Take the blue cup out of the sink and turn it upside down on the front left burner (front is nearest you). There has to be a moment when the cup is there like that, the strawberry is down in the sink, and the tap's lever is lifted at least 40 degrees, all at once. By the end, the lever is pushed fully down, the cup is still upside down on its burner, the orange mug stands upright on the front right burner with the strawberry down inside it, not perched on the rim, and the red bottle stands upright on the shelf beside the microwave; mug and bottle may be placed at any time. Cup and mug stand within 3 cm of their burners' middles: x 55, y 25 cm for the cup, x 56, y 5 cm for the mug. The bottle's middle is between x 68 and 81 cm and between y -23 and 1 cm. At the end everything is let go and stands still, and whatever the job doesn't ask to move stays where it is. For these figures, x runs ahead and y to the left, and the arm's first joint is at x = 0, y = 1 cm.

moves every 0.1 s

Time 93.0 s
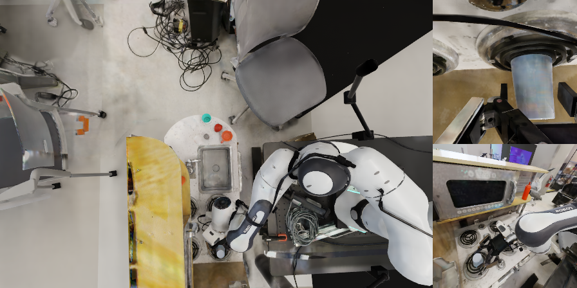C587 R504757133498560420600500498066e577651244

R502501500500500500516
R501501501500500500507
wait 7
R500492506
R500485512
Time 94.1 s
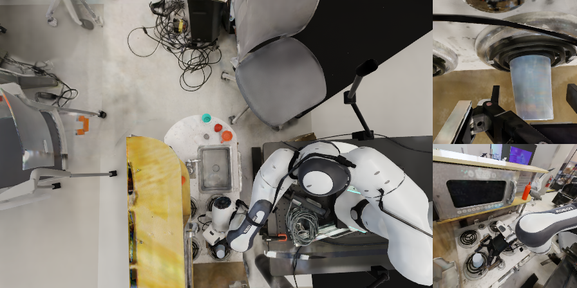C587 R504757134498560420600500498078e577650244

R501469529
R502454543501500499500
R505456560504500499510e522445532
R508463572507500498510e524440530
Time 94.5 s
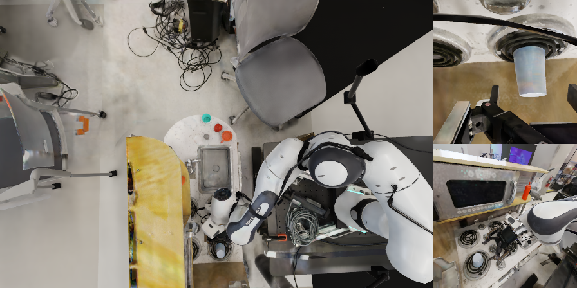C587 R503748147497561421600501497084e582641251

R511477579511499498508
R513488581513499499500
R513495581514499499500
R512498580514498499500
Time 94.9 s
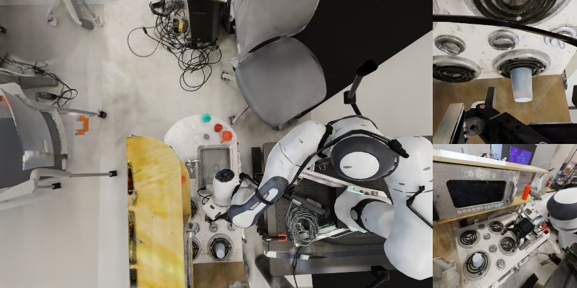C587 R505745172497570429600500495088e589627258

R511499580514498499500
R509499580515498500500
R509499580515497500500
R509499580515497500500
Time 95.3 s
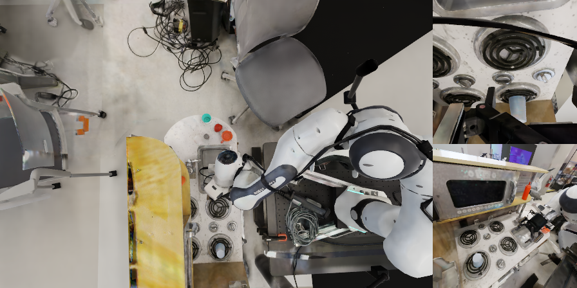C587 R508745197497579439600499495088e594617260

R508499580515497500500
R506499580515497500500
R505500580514497500500
R504501580514497500500
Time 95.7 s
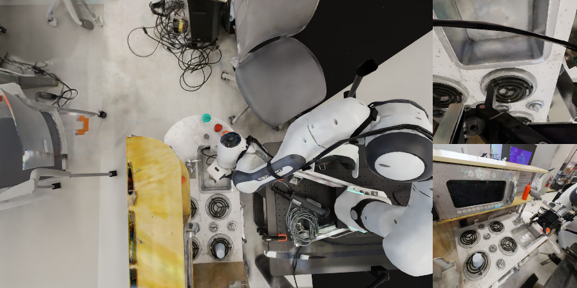C587 R510745223498588452600500495088e598609260

R503502580514498500500
R503503580514498500500
R503503580514497499500
R503503580513497499500
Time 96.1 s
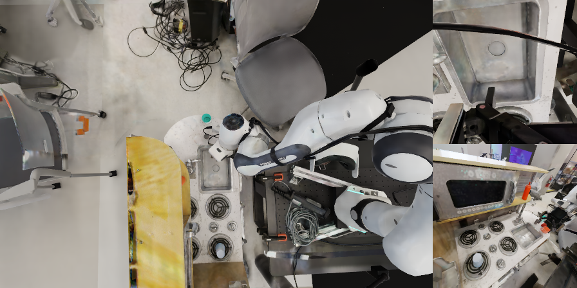C587 R512745248498594465600500495088e601606260

R502504577513497499500
R501505575512498499500
R501506564511498499500
R500507554509498499500e493509500
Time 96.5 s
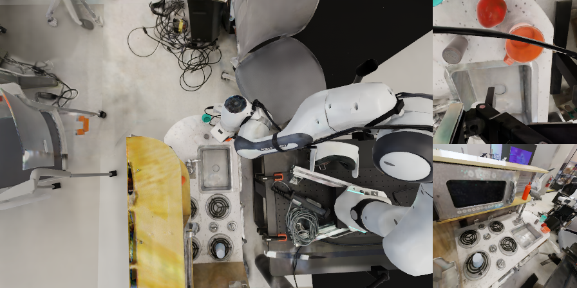C587 R514744272498597477600501495088e602605261

R499508536507497499500
R498508523505497499500
R497508509503497498500
R497508502501497499500
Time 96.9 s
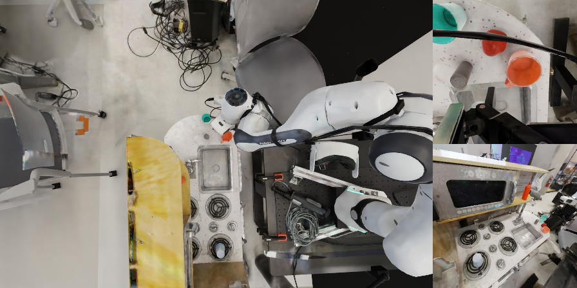C587 R514744280498598482600501495088e601605260

R498508499501497499500
R499508498
R499509498
R499509498
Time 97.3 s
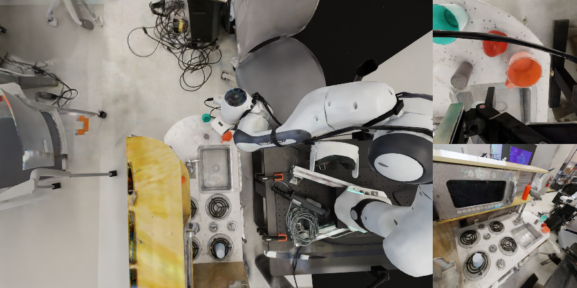C587 R514744280498599483600501496088e601606260

R499508497
R498507498
R498506499
R498505500
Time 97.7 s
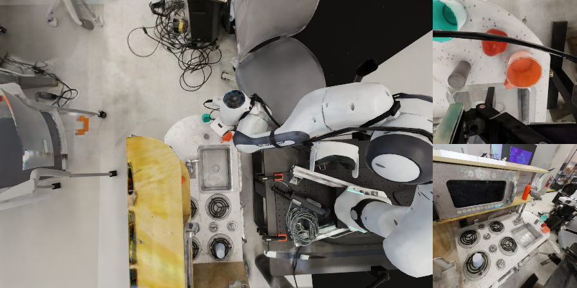C587 R514746280500599483600500498088e600606260

R499503500
hold
hold
hold
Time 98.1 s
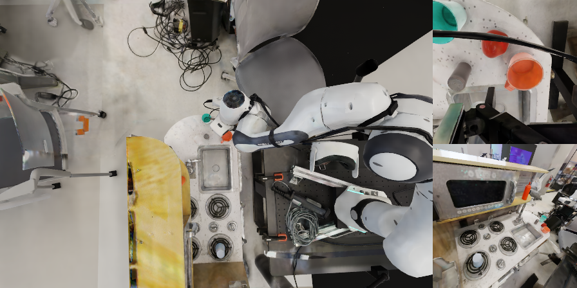C587 R514747280499599483600500498088e600608260

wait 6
R500506498
R499514497
R499531494
R497547492
R495554492
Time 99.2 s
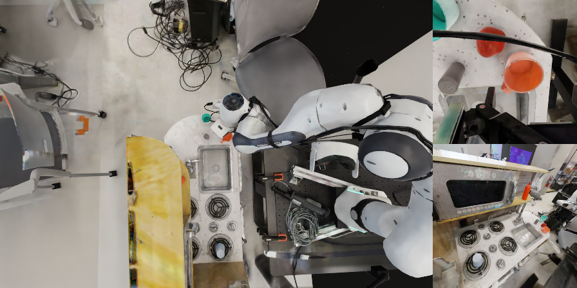C587 R515753277501598482600499499088e598611261

R492554494
R491543497501502501500
R491531501501503501500
R493518504502503501500
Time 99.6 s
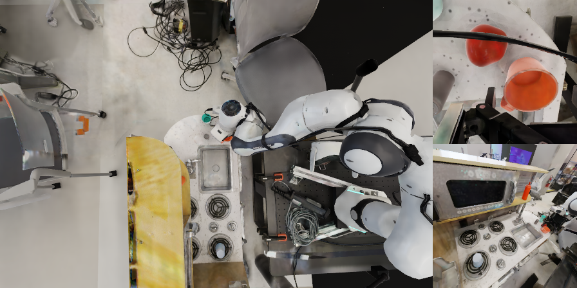C587 R514764274501598480600499499088e595620262

R496510506503503501500
R497506506503502501500
R497504505503502501500
R497504504502502501500
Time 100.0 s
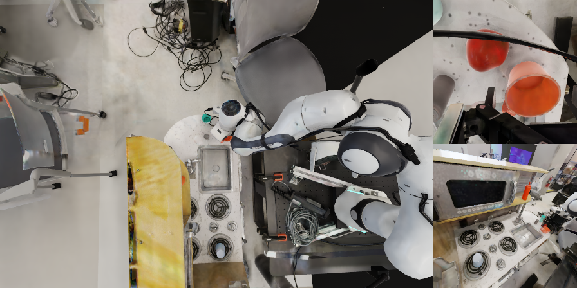C587 R514765275501598481600499499088e595621262

R497504503502502501500
R498504503502502501500
R498504503502502501500
R498504502
R499504501
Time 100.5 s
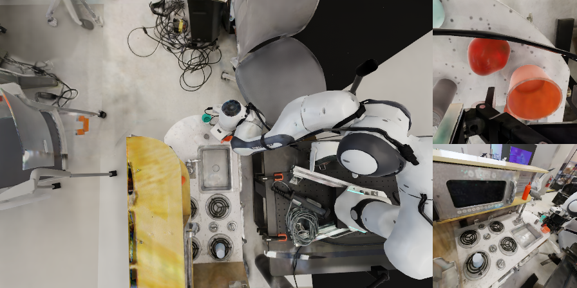C587 R514766276500598482600499497088e595621261

R499502500
hold
hold
hold
hold
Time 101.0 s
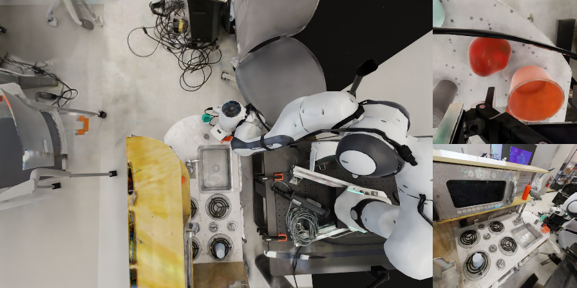C587 R514766276500598482600500497088e594621261

R500500500500500500460
R500500500500500500460
R500500500500500500460
R500500500500500500460
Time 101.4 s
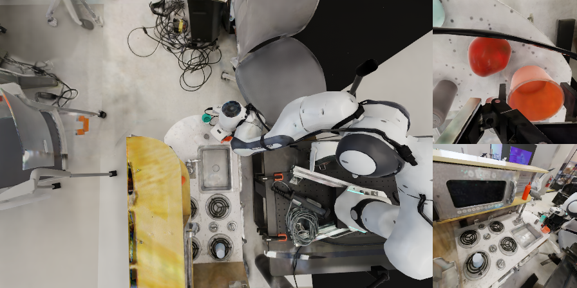C587 R514766276500598482600500497062e594621261

R500500500500500500460
R500500500500500500460
R500500500500500500460
R500500500500500500460
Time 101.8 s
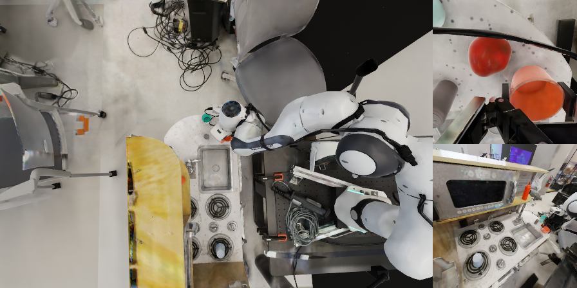C587 R513766276500598483600500497059e594621261

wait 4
R500490500500502500490
R500480500500505500490
R499460490500513500490
R499441478500519500490
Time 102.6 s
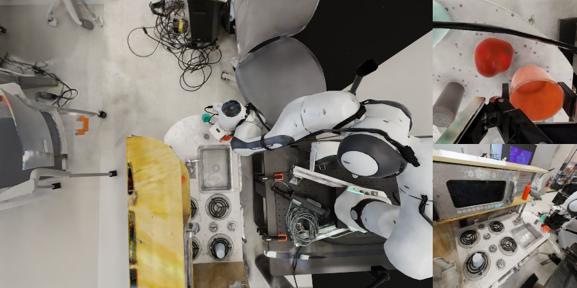C587 R511763276498599484599500489059e594619260

R500445451499523500490
R502456430498524499490
R505473415498524499490
R505485408499524498490
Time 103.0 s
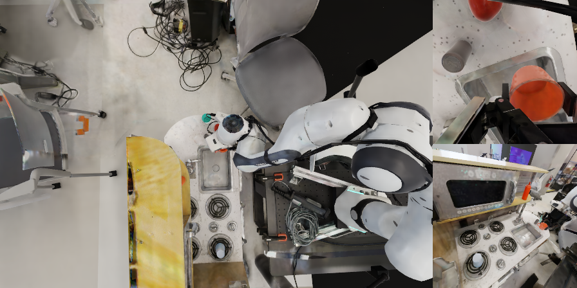C587 R507753258492598483594501466059e592607254

R505491410500524498490
R505492415500524498490
R503490419501524498490
R502489422501524498490
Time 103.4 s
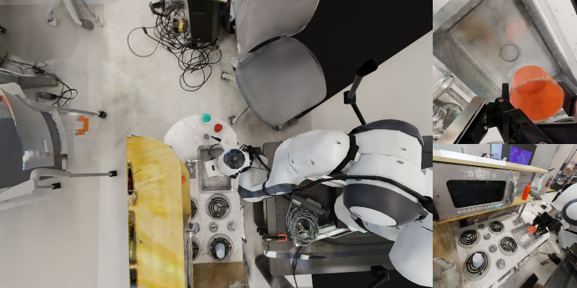C587 R505754230489598484583500445059e583602241

R501488423501524498490
R500489423501524498490
R500489424501524499490
R499490424502524499490
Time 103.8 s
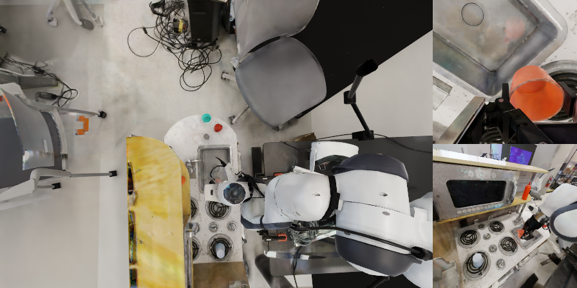C587 R502753204486598487568499427059e574599222

R500498432502522499490
R500505440502520499490
R502513463501514499490
R503521483501510499490
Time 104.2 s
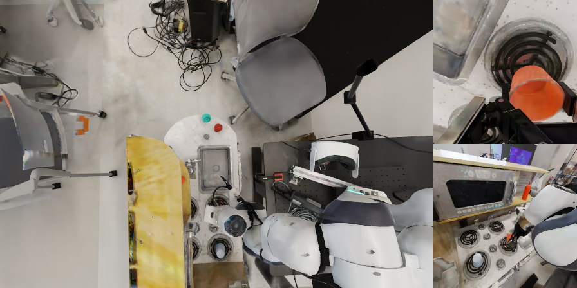C587 R502755184485598490554500416059e569600203

R502524500500506499490
R500525508500504499490
R499520507
R498514503
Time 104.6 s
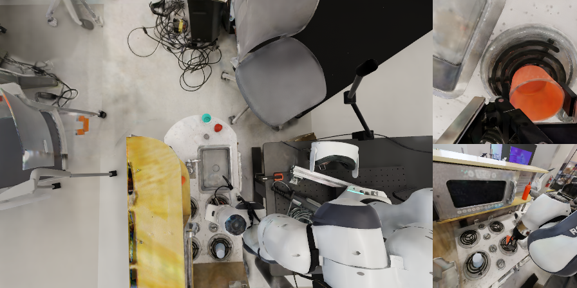C587 R502761185485599492552500414059e567604201

R498508501
R499504500
R500504500
R501504500
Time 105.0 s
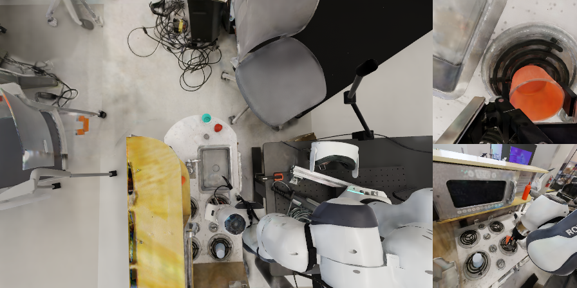C587 R502762185485598491551501414059e567605201

R501504500
R502504500
R502504499
R502503499
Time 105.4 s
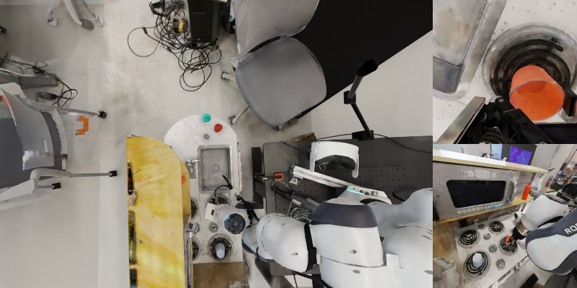C587 R501762185485598491550500413059e567605201

R502503499
R502503499500499500529
R502503499500498500529
R502503499500498500529
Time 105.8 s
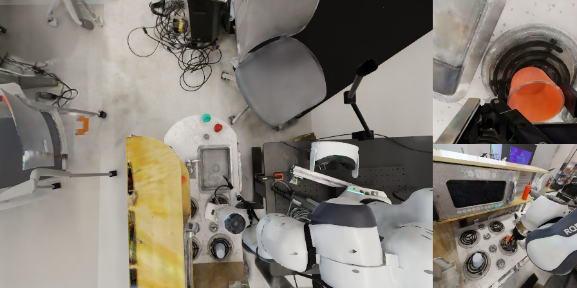C587 R502762185485598491549500413066e566605201

R501502499500498500522
R498498499500499501512
R497496500
R498495500
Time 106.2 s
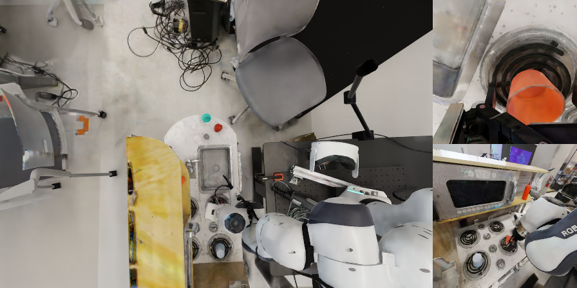C587 R502764185485598491550500414088e566606201

R500496500
R501497500
R501497500
R501497500
R502497500
R502497500
R503488501
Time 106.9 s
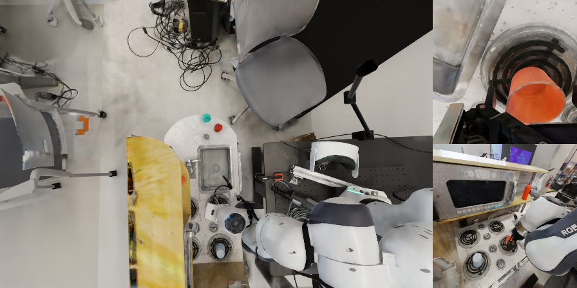C587 R501763185484598491550500414088e566606201

R505479502
R508460512500501499500
R512444521500502499500
R513451545500504498486
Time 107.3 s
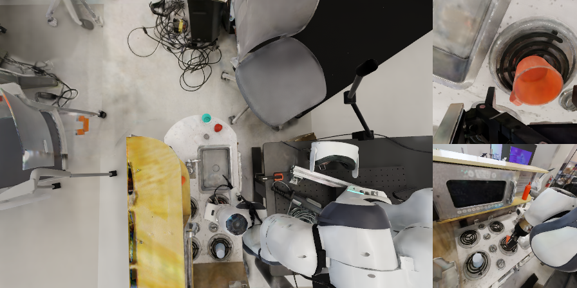C587 R500754188482598491549501413087e569599203

R515465566500506497486
R515482580500507497489
R514494585500508497500
R511501582499507497500
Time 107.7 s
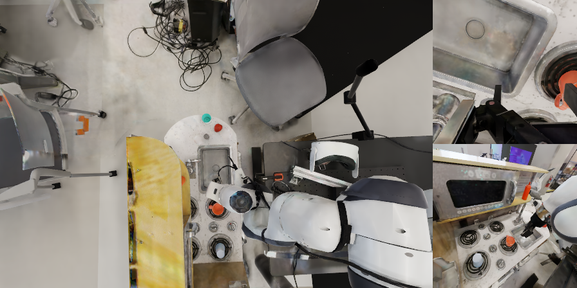C587 R503747212482598494542502409074e576592215

R508502578499507497500
R504501576498507498500
R500502577499507498500
R498503578499507498500
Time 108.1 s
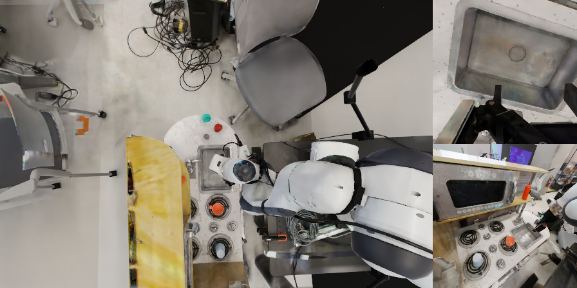C587 R506746238482598496534502406074e581593228

R497505579498507498500
R496507579498507499500e514521544
R496509580498507499500
R496511579498507499500
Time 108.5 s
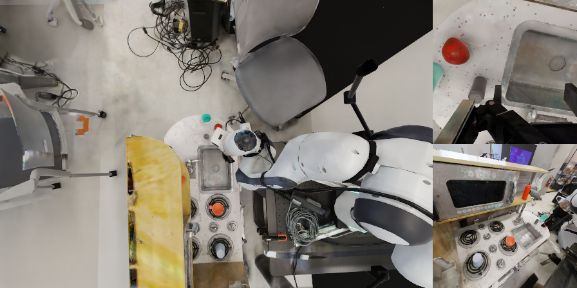C587 R507744262482598497526501403074e586595239

R495512578498506499500
R494512568499505499500
R494512558499504499500
R494512541499503499500
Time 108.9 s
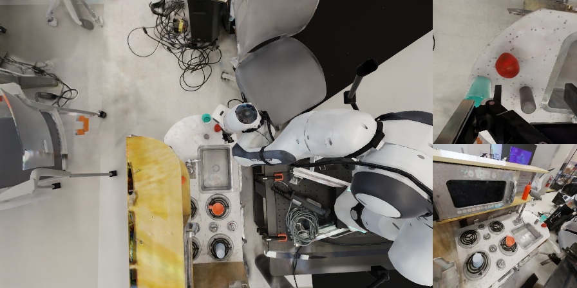C587 R507745283482598498519501402074e589599247

R494511528
R494511515
R496510508
R497509504
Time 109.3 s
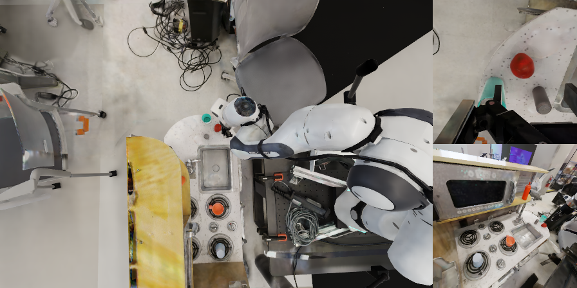C587 R506745287482598498518501402074e589602249

R499509503
R500508503
R500508504
R500508504
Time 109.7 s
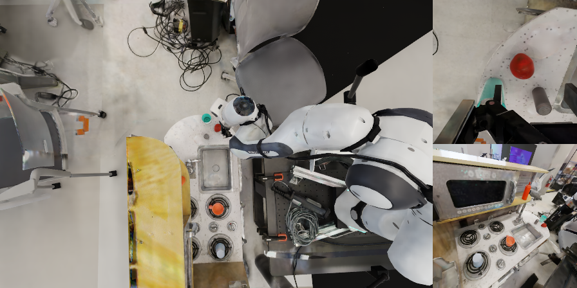C587 R506746288482598497518500402074e589603250

R500506503
R500504502
hold
hold
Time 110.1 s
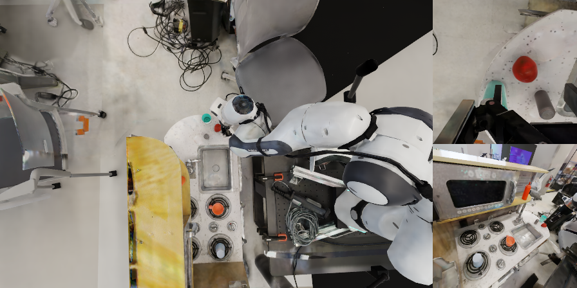C587 R506748289483598497519500402074e589605251

R500498499
R500498499
R501498499
R501498499
R501498499
R501498499
R501498499
